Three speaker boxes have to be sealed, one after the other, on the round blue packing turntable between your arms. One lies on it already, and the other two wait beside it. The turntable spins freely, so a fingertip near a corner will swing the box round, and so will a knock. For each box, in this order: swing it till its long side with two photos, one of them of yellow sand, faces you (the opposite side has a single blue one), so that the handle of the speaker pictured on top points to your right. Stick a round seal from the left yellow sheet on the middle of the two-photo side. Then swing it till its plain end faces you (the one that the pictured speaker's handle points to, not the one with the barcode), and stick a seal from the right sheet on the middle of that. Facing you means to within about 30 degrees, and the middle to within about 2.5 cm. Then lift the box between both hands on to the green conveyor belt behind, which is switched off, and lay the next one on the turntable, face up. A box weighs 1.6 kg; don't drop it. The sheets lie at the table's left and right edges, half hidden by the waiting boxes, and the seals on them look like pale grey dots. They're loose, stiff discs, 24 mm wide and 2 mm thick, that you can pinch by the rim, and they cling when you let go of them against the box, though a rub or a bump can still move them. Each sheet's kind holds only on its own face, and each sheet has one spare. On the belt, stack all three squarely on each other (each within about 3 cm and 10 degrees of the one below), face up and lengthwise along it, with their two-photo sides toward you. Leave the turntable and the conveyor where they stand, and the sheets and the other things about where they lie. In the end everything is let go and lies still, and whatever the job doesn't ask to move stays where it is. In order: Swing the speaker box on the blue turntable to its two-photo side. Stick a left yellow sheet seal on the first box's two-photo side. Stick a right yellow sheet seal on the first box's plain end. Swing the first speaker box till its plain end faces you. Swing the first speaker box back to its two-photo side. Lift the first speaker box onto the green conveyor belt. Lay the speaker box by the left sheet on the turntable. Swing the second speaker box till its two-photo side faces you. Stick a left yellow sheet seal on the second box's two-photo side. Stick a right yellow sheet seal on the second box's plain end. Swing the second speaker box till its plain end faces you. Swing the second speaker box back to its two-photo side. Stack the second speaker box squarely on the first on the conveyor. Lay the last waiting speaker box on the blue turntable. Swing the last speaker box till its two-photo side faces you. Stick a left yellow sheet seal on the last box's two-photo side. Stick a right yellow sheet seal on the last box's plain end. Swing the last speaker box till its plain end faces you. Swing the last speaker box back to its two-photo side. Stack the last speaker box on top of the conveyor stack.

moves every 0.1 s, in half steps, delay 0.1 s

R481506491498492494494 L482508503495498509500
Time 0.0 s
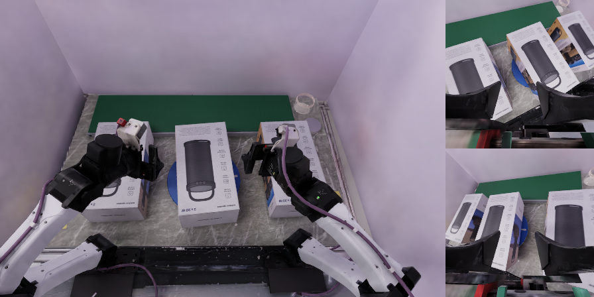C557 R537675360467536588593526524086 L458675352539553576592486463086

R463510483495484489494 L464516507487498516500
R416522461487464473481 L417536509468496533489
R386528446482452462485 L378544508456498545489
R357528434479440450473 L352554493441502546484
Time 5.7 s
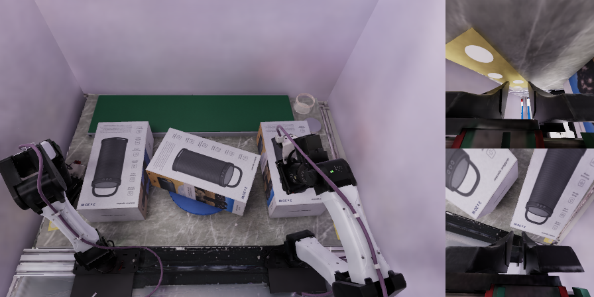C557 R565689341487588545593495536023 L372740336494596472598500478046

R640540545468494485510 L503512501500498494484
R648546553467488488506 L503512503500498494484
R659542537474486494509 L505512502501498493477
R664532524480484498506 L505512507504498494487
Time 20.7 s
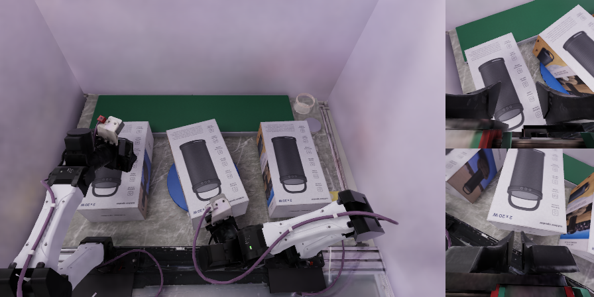C557 R506700321462547580587490547016 L432692368528555579594500467084

R390480455432400446493
R386508455439392437500
R394530454443390433500
R406536451447394436500
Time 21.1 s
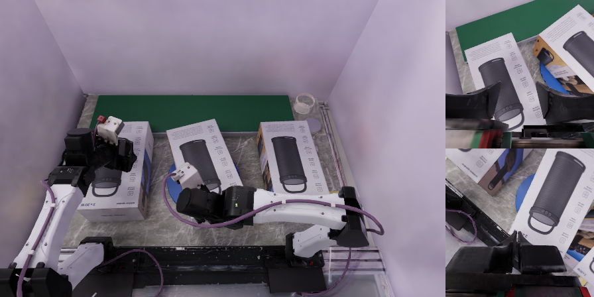C557 R489693326455573551568492573006 L432692368528555579594500467084

R442554449456412451494
R476568447463428463494
R519572447471450477500
R533562454476464489500
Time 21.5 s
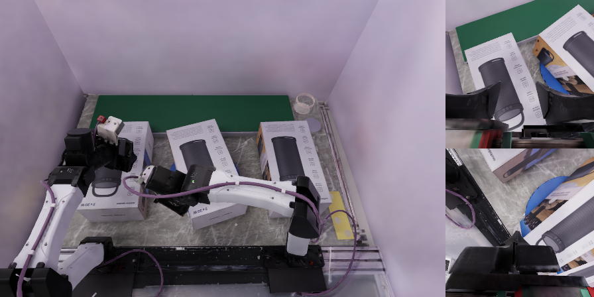C557 R478702326463590523537491592000 L432692368528555579594500467084

R548548458480476493500
R550516459484482503500
R577494461486490504500
R593492463486494502500
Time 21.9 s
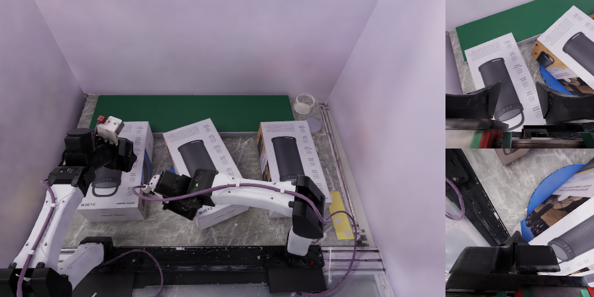C557 R486709325465592519533493594000 L432692368528555579594500467084

R614492472489502505500
R628492479490508506500
R637494497495516513500
R638496509498524520500
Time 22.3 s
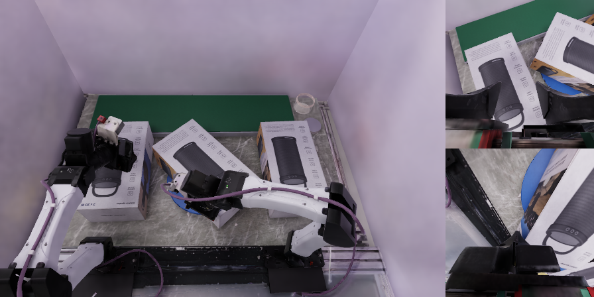C557 R501707326463590522539494592000 L432692368528555579594500467084

R627498529503532527500
R617502540507538527500
R593502550506538524500
R575502555504538516500
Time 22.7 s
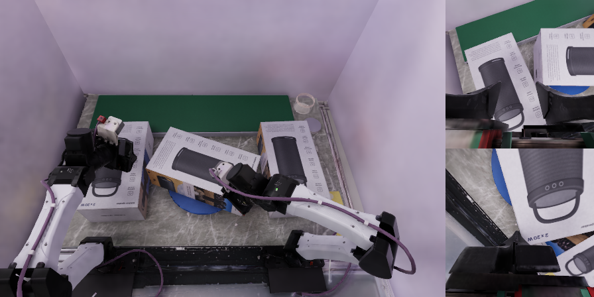C557 R524706334458583536561496579000 L432692368528555579594500467084

R548502547499528509500 L502502504502500499500
R529504538496518506500 L500504506504498498500
R514492512496506506514 L501510523516492496500
R507482491496500506506 L498510542527486493500
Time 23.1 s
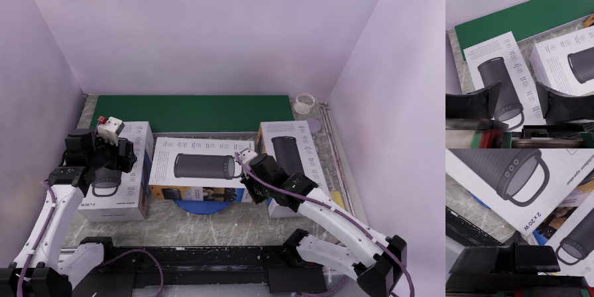C557 R536706343466580549578496562000 L432693368528555579594500467084

R524468485504496509513 L497508566544478490500
R549454488509498511505 L497498586557474487500
R580450505516500517525 L498488598565470485500
R591458514519494518518 L496482604571468483500
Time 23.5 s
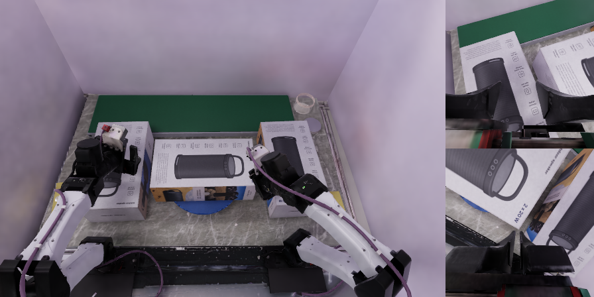C557 R547700347471575559586493551018 L432704375523543587597501474084

R580474529520488516527 L501480591571472483500
R558486539520480516515 L507478573571476483500
R513500566524474516520 L506484545557482487500
R483500598533476517510 L506492524542486487500
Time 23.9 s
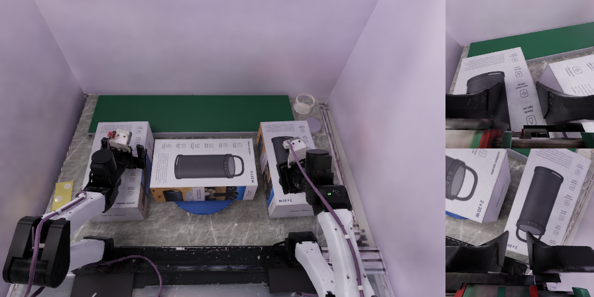C557 R567697353479568570592491537046 L434707385516519597598504483084

R459500619542482517515 L502492510525492487500
R452492629549490518509 L501494502512494488500
R451480625555498522514 L500494500505496491500
R453470620559504527509 L500496500503496492500
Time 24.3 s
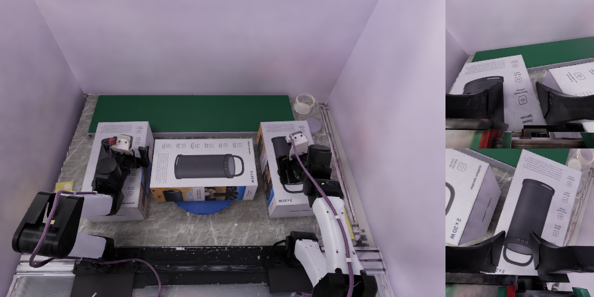C557 R568704367478560577593489535063 L434707387514506599599503486084

R453466604561508533514 L500496500501498493500
R454466591560508535509 L500496500501498493500
R448466578560506535512
R445476566558502534507
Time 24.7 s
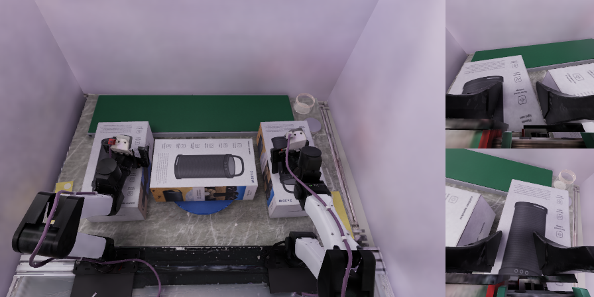C557 R566705382483535592597492521080 L435706387513506599599501487084

R440488560553496528505
R437500552547492524500
R444502537533488517500
R450502521522486510500
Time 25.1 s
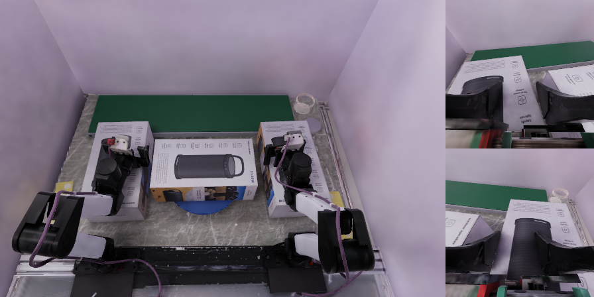C557 R563706391485513598599497515084 L435706387513505599599500487084

R455502502510484509500
R455502495505482507500
R455502491502480506500
R455504491500480506500
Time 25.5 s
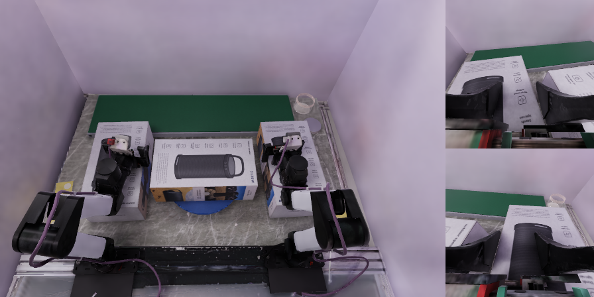C557 R563706394487506599599497513084 L435706387513505599599500487084

R455504491500480504500
R456504493500480504500
R458504494499482503500
R470504495499484503500
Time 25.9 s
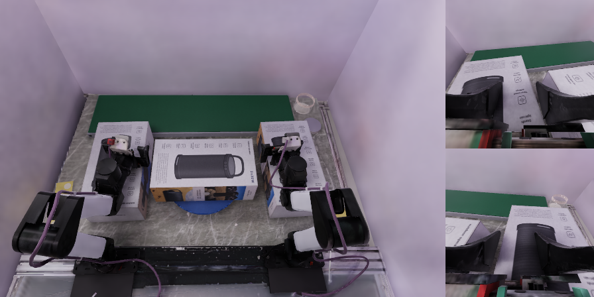C557 R560706393485505599599498515084 L435706387513505599599500487084

R478504494498488501500
R488506496498492501500
R495506498
R497506499
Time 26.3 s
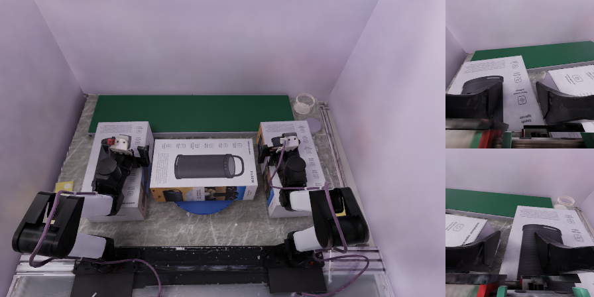C557 R557706393479505598598499521084 L435706387513505599599500487084

R499506498
R502504499
R502504499
R502504499
R502504499
R502504499
R502504499
R502504499
R502504499
R481504501 L521500504
R461504501 L542500506
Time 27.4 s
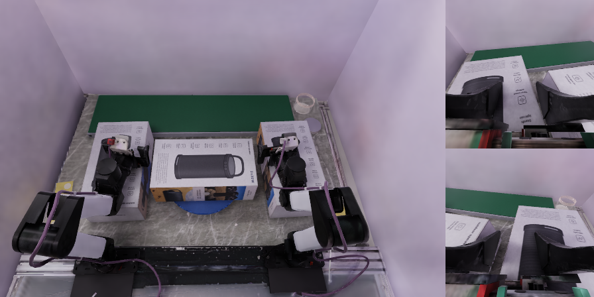C557 R557706393479505598598500521084 L435706387513505599599500487084

R452502500498496501500 L550498505502504499500
R459502500497492503500 L542494506501506497500
R431496490498472510500 L566486498501524491500
R394490480497454514500 L605478491502544484500
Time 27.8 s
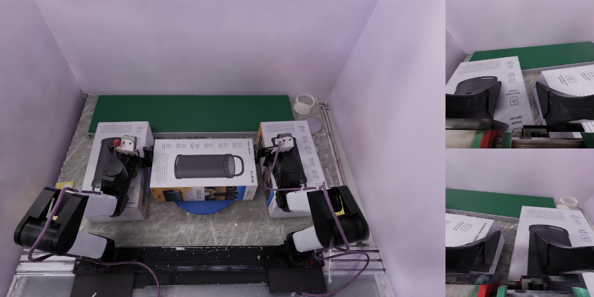C557 R553706392480504598598499520084 L438706387511504599599501488084

R359468468503436523500 L642454482510564476500
R327446455508420529500 L677428471515580468500
R328422457516420532500 L673404473524580464500
R331398460524422536500 L669378474531578461500
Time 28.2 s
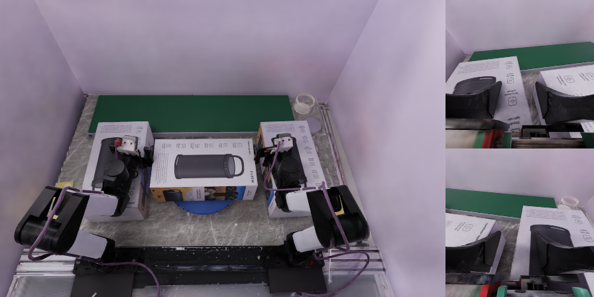C557 R553706392480504598598500520082 L439706387512504599599500488082

R332368462532420539500 L667348475539580458500
R333338464539420542500 L667318475549580456500
R330336472537420541500 L669314485545580457500
R327332481534420540500 L671312493543580458500
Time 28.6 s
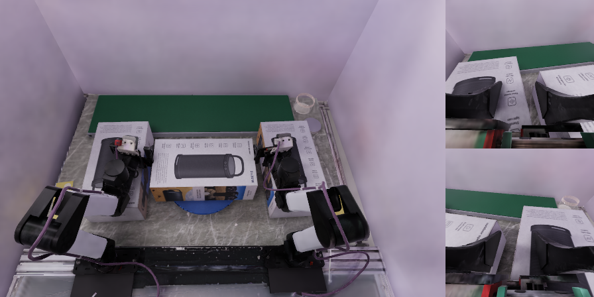C557 R552706392480505598598500520081 L440706387512504599599500488081

R323324496536418539500 L672304508543582458505
R318314507536418539505 L675296518546582459505
R313304524540416539505 L683292534546586459505
R306298538544414538505 L692296545546588459505
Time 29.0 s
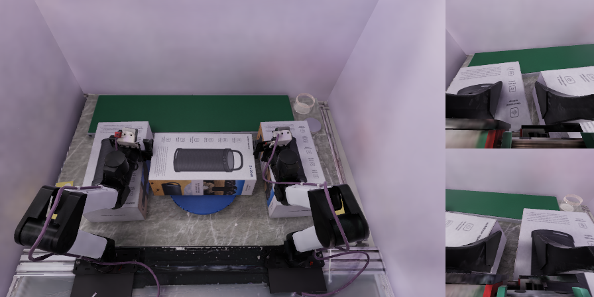C557 R551704397480509598598502520080 L438703393509506599600500491080

R296306551544412538505 L704304557545592462505
R286314553546410537505 L715314562545596462505
R273318554546406537505 L726320563545600462505
R262320552548404536505 L737324563545602462505
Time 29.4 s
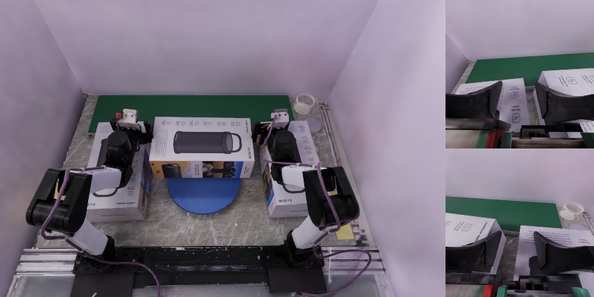C557 R551702413483510598598503517080 L436699409505506600600500495080

R251316548548400536505 L751322560545606462505
R239310545550398536505 L762318555547608463505
R226304539550396537505 L774314552547610463505
R215302533552394537505 L785310547547612463505
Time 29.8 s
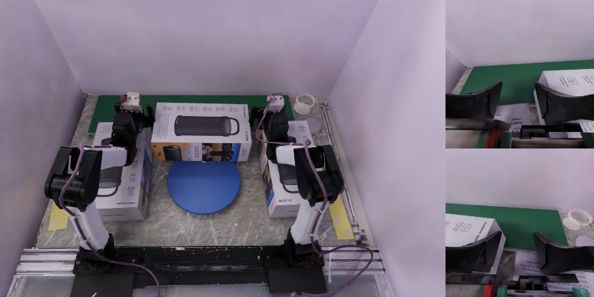C557 R550703432484512598599503516080 L435701428504507600600501496080

R201302526552392537505 L796312543547614463505
R187302519550390536505 L809316537545614462505
R184308511550390536505 L813322531543614462505
R183314505549392534505 L816328524544612464505
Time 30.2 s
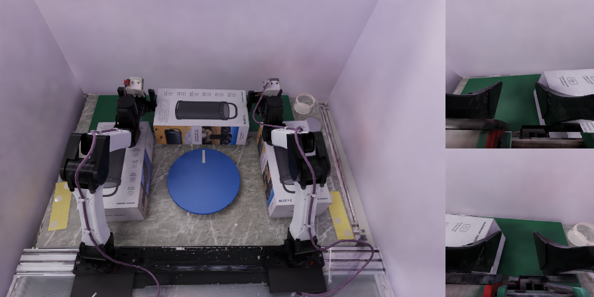C557 R549704452485510598599503514080 L433701447503505600600501497080

R186318491551394533505 L815332511544610464505
R186320480551396533505 L815334500543608467505
R190318463553396532505 L812332484544606466505
R195320455553398532505 L813328475544606466505
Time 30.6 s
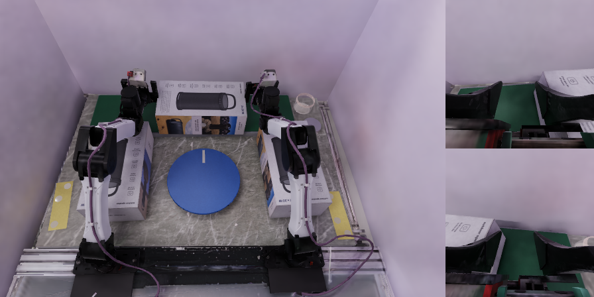C557 R547706466485509598599503515080 L432704461503504600600501497080

R191350435543398530505 L822358456537608469505
R185378422533398527505 L830386444527608471505
R190402413526400526505 L832406432520608474505
R194424412518402523505 L831424430514608477505
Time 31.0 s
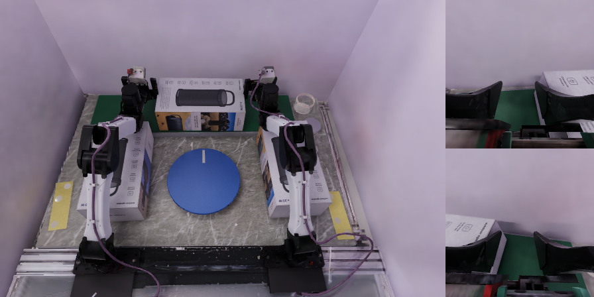C557 R546706470482506598598502518080 L432705465503502600600500497080

R192446408513402521505 L835446429508608477505
R190470407506402519505 L836468426501608478505
R215492416503410516505 L811490434497602482505
R239514425496418512505 L786514443491594484505
R312514455499438507505 L712514463491574489505
R384514482501458502505 L638516483493552494505
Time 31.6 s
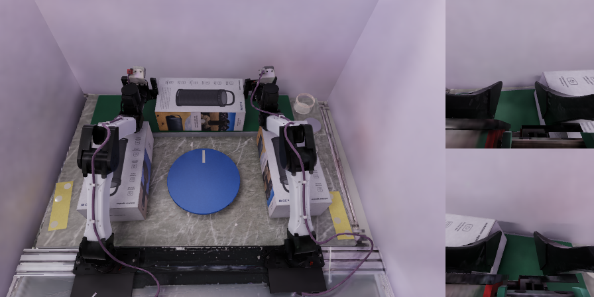C557 R546706470481506598598502519080 L432705465503502600600500497080

R462516498501478497505 L562518493493534499505
R537518515501496493500 L486520504493514503500
R539518514501496493500 L486520502493516503500
R539516514501496493500 L485520500492514501500
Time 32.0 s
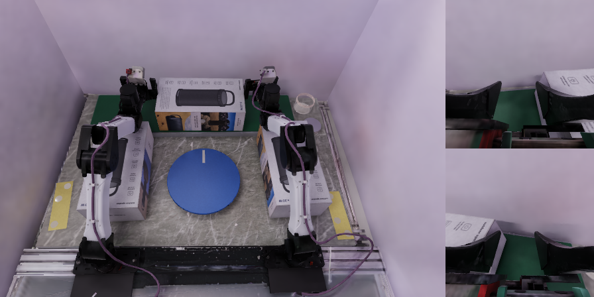C557 R547707470480507598598503520084 L431705465506502600600500494084

R524502510504496494500 L494516500494512500500
R522480512508498494500 L496514500494510500500
R522466512513500495500 L496512500494506500500
R521466513513500495500 L494512500494504500500
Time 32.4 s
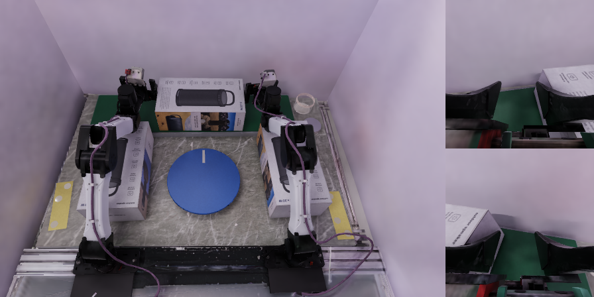C557 R547713470477511597597503523084 L431706465511503599599500489085

R522464512513502495500 L492512501494502500500
R523464514513502495500 L492512501494502500500
R521466513514502496500 L492510501
R515466511512502497500 L494504500
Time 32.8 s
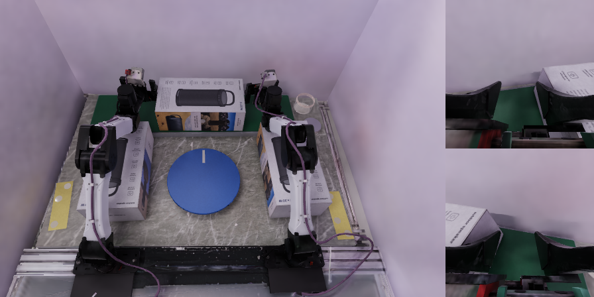C557 R549712470477511597597502523084 L431707465512505599599499488085

R504468509511500500500 L494496502
R496476506509500501500 L499492503
R493486503 L502488504
R494496500 L501488502
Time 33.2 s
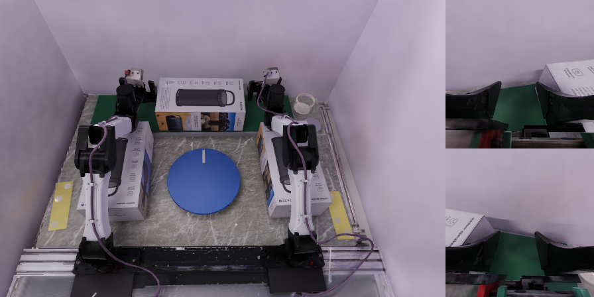C557 R551709472478507597598500522084 L430709465512507599599499488085

R496502500 L501492502
R496504500 L500496500
R496506500 L500496500
R496506500 L500496500
R497506499 L500496500
R500506500 L500496500
R500506500 L500496500
R500504500 L500496500
L500496500
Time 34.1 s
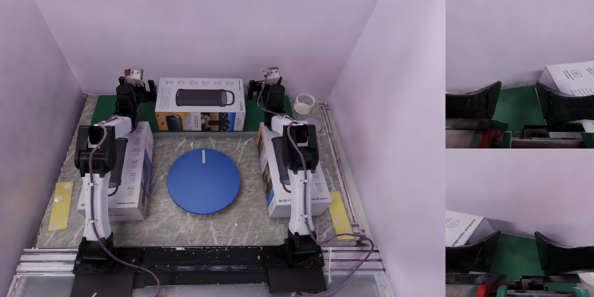C557 R551708472478506597598500522084 L430708465512506599599499488085

L500496500
hold
R507490486 L494486492
R514478472 L489476483
R521464426 L471466458
R528448382 L453452431498500501500
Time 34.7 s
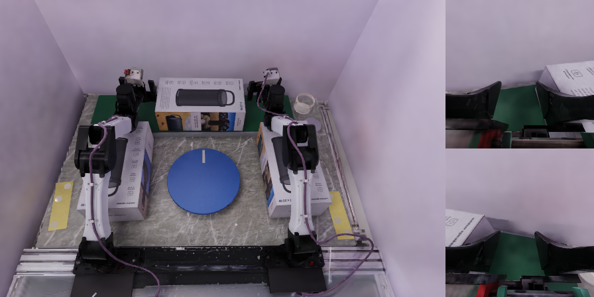C557 R551711470478508597598500522084 L430709465512507599599499488085

R528424341506500500500 L436442405498500501500
R529410325516500502500 L427426398502500499500
R525422318518500501500 L426438392502502499496
R519440314518500501500 L430462391500504500500
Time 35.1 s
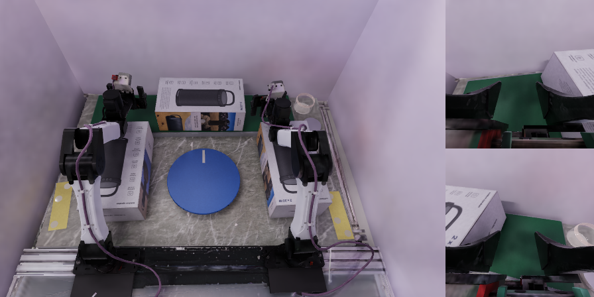C557 R554707443478513597597501522084 L418705449509512599600498491084

R515454318515500500500 L434484389496506500495
R508460319513500501500 L436492388494506500500
R470468350512500502500 L438488387494506500500
R433478376509500501500 L439484387496508500500
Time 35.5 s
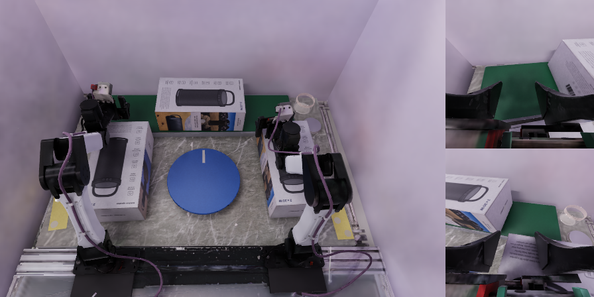C557 R556705418478511597597501522084 L406706435508517598600497492080

R377498419504500500493 L441486386493508499500
R352522443498504501493 L442496383491508499500
R348532460494510500490 L446508382486508497494
R356540472492516501495 L450518380483510496494
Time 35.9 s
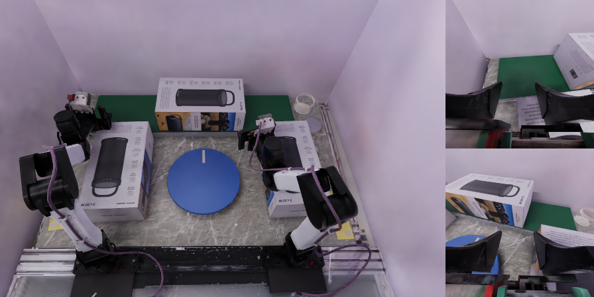C557 R533703404470509595595499531078 L393703419507518598600498493079

R359532483493520503492 L451522379483510496494
R360524487494522502495 L453526377481510495500
R359528483493520503491 L465538385482512494500
R360536481491520499494 L476548395482512494500
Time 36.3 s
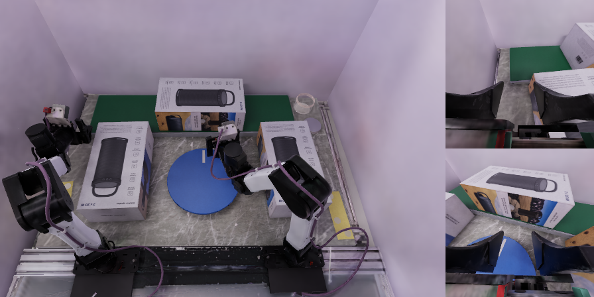C557 R504708400469511594595499531069 L380703402505522597600498495073

R361542480488518498492 L502576421484514494500
R361546480488518496496 L521600441486514493500
R377550482488516496495 L535610459490512491500
R392554485490516496500 L533616471495510493500
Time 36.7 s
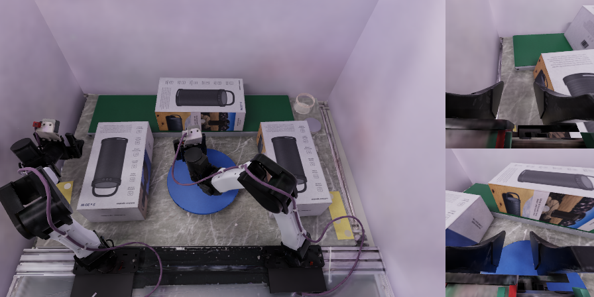C557 R472713396470513595595502530060 L376713391508528596600496493073

R417560489491514493500 L524594479498506496500
R433560491492514492500 L516564487
R458550494492512492500 L510524492505504502500
R476538495495510493500 L508506494505504502500
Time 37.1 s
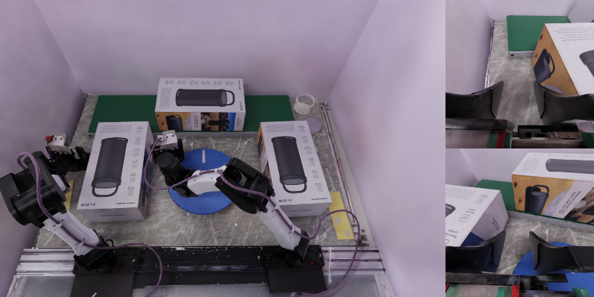C557 R457719395472515595596502528059 L378726389510531595599494492073

R496524495496510495500 L510504492
R507514497496508495500 L512510488
R512510497496508495500 L514514487498504496500
R512510497497506497500 L514514487498504494500
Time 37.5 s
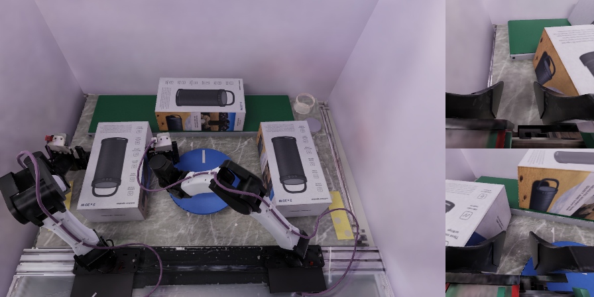C557 R454722395474516595597501526059 L378725389509528596600497491073

R510508498498506496500 L512514488498504494500
R510506498498506496500 L510510492
R507506497 L505508496
R506506498 L504506498
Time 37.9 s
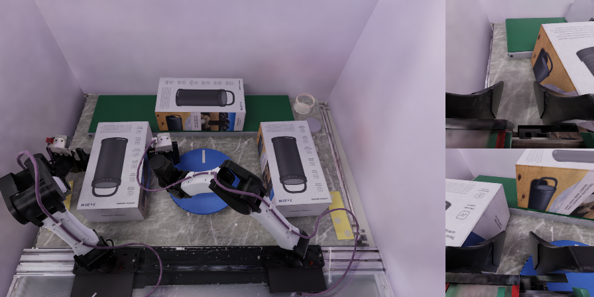C557 R455722395476517596597500524059 L379726388511528595599495490073

R501502497 L502504499
hold
hold
hold
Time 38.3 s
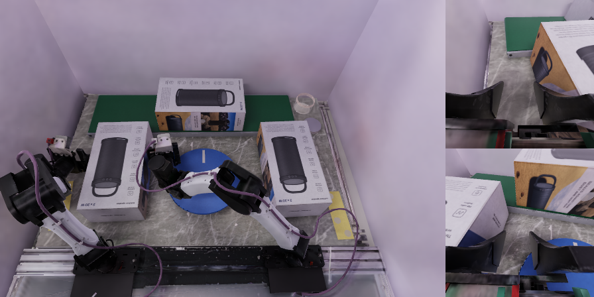C557 R456723394478517596597499523059 L379726388512529595599494489073

R480500498 L522500501
R459500496 L543502504
R447496488500494504500 L551502502499504498500
R452500479499490507500 L546496507498506496500
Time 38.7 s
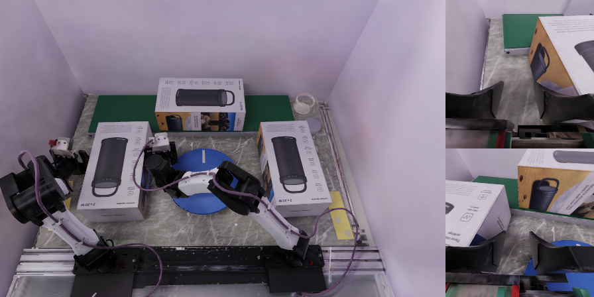C557 R453721395479516596598500522058 L382729387512530595599494489072

R420480449499470518500 L580498499496522484500
R376458417501452532500 L622508492491538473500
R338408384506434550500 L662506482491554463500
R300360350510418570500 L699504473489568453500
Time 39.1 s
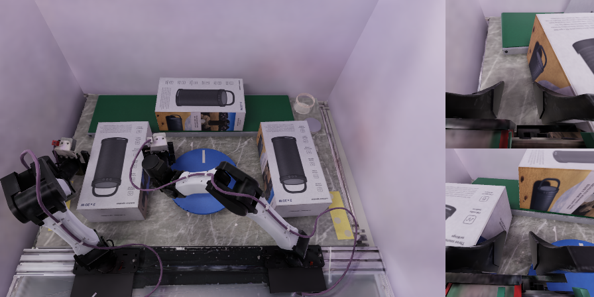C557 R452722395480516597598501520056 L383729387511530595599494490070

R302328353514420579500 L692492478494568455500
R306296358517422588500 L683480482497568458500
R309258359522422599500 L677464488500568459500
R310222358526422608500 L677448493505568461500
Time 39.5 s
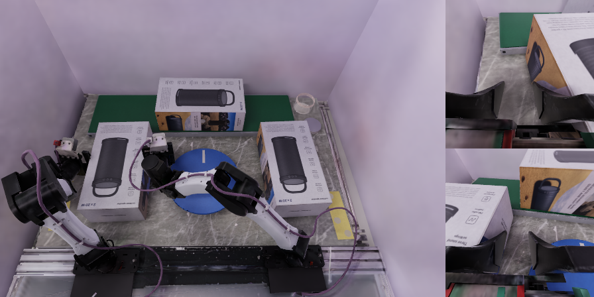C557 R452722394480516597598501520054 L385729387512530595599494489068

R314220357525422607500 L678438490505568461500
R318218355524422605500 L678430490505568461500
R328208353524422605500 L687422485503568462500
R336200352524422603500 L692418482503568460500
R350188348524422603500 L702414476503568460500
